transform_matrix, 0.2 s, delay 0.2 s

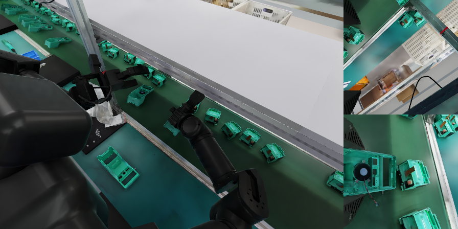R 533 58 52, 46 39 -80, 9 -92 -39, 80. L 460 202 288, 93 -17 -32, 16 -61 77, 108. Camera 91 -263 764, 47 41 -78, 66 -76 0
right matrix: 0.883 0.095 0.459 0.533 -0.104 -0.915 0.390 0.058 0.457 -0.392 -0.799 0.052; gripper: 0.080
left matrix: 0.333 0.156 0.930 0.460 0.770 -0.615 -0.172 0.202 0.545 0.773 -0.325 0.288; gripper: 0.108

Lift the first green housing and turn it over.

right matrix: 0.882 0.080 0.465 0.533 -0.131 -0.906 0.403 0.058 0.453 -0.417 -0.788 0.056; gripper: 0.038
left matrix: 0.333 0.157 0.930 0.460 0.770 -0.615 -0.172 0.203 0.545 0.773 -0.325 0.288
